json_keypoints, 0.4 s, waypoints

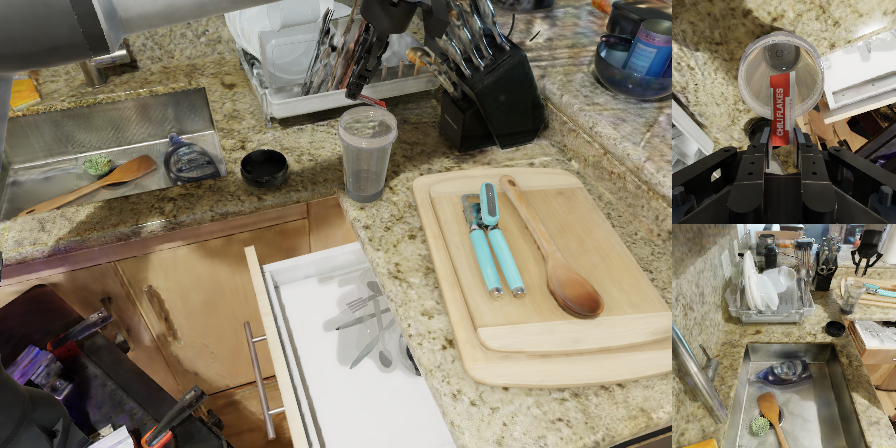R 647 -101 398, -18 28 -94, -85 -53 0, 20. Camera 78 -483 782, 56 41 -72, 59 -80 0
{"arm": {"points": [668.6, -135.1, 510.9, 663.7, -90.8, 397.7, 630.1, -111.8, 397.9]}}

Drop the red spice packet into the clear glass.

{"arm": {"points": [671.4, -135.9, 502.4, 657.8, -96.6, 389.4, 640.9, -107.2, 389.5]}}
